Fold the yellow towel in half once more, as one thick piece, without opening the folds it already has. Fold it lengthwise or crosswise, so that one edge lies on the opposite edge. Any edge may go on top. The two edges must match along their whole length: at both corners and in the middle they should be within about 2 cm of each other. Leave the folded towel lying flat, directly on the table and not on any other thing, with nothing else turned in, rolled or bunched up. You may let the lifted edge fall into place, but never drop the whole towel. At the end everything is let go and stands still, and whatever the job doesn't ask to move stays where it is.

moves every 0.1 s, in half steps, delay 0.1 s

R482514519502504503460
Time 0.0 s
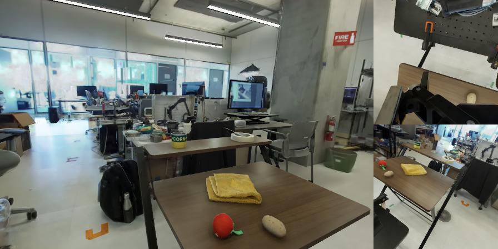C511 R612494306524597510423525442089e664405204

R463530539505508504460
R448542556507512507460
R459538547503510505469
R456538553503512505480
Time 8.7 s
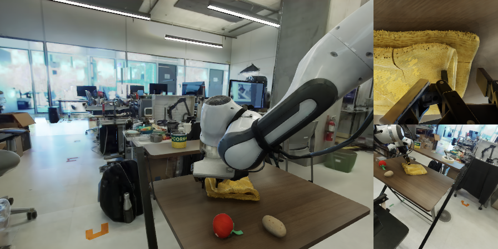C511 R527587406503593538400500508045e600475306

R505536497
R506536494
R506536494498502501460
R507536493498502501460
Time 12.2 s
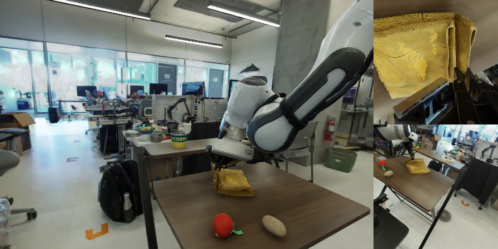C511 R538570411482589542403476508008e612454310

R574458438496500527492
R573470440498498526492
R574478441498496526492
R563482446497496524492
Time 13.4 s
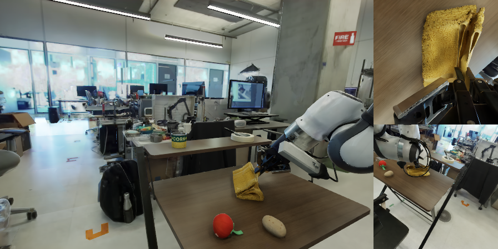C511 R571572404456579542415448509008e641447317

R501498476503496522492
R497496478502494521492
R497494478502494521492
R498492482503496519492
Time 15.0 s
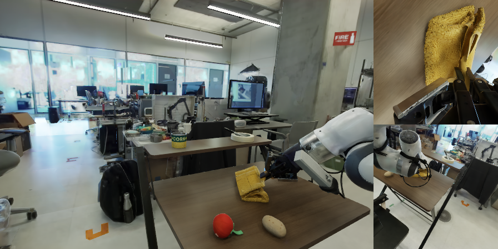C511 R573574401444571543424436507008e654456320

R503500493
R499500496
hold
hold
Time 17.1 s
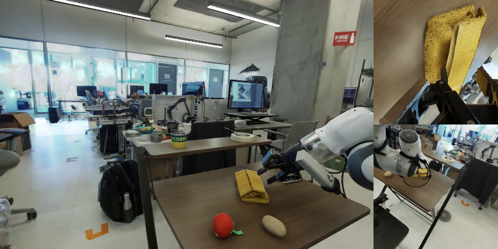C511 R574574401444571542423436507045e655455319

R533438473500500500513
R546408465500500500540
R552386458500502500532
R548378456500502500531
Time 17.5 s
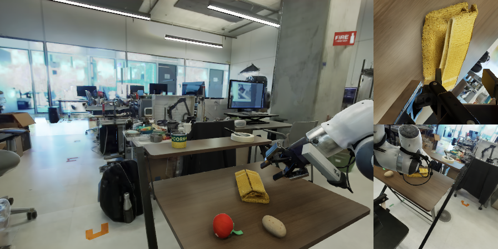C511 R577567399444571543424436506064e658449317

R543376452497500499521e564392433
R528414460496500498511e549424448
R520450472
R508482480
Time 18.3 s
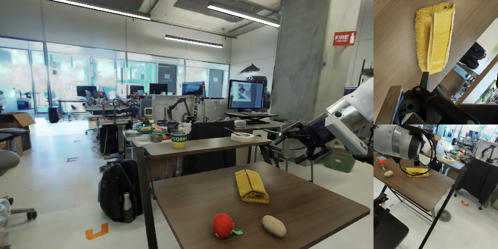C511 R583549393444572542423436507090e667434308

R501498504
hold
hold
hold
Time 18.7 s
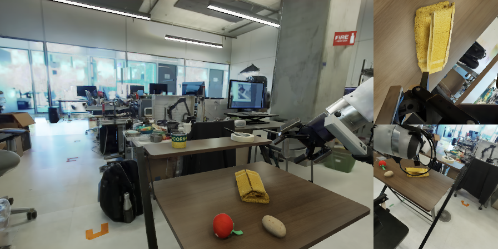C511 R583549393445572542423436507090e667434308

hold
hold
hold
hold
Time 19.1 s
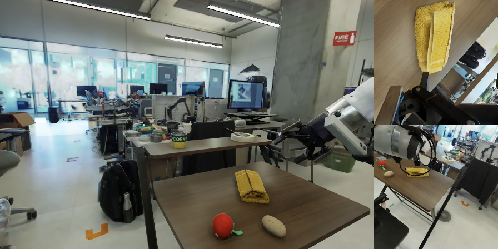C511 R584549393445572542423436507090e667434308

hold
hold
hold
hold
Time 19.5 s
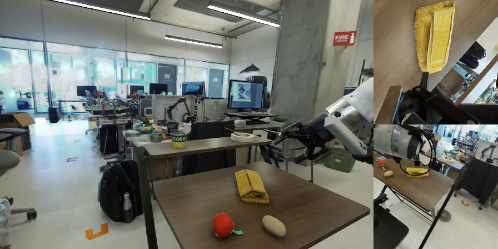C511 R583549393445572542423436507090e667434308

hold
hold
hold
hold
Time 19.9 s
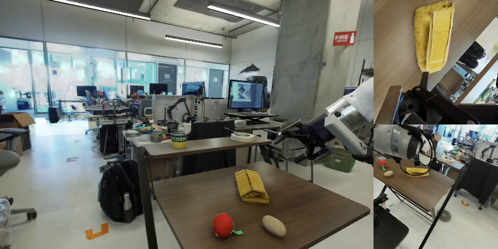C511 R583549393444571542423436507090e667434308

done
